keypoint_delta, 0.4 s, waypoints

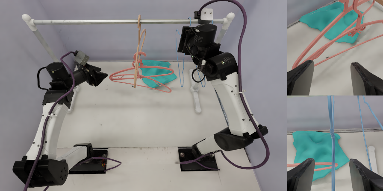R 200 385 509, 4 22 97, 100 0 -4, 43. L -196 508 442, 69 13 71, 72 -5 -69, 44. Camera 851, 1 86 52, 100 -2 0

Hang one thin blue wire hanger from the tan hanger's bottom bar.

R500502501495502499504502499 L489442437428518573409515526
